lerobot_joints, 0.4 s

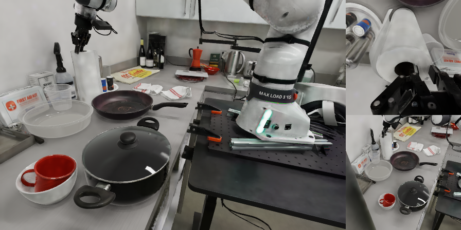R joints -23 58 12 -55 -2 130 -26, 833 -214 286, 33 7 -94, -15 99 2, 26. Camera 170 565 434, 18 -87 -46, -97 -24 7
{"j1.pos": -23.3, "j2.pos": 57.7, "j3.pos": 12.2, "j4.pos": -55.5, "j5.pos": -1.7, "j6.pos": 130.3, "j7.pos": -25.6, "grip.pos": 30}

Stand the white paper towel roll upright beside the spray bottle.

{"j1.pos": -23.3, "j2.pos": 57.6, "j3.pos": 12.0, "j4.pos": -56.7, "j5.pos": -1.8, "j6.pos": 132.4, "j7.pos": -25.6, "grip.pos": 0}
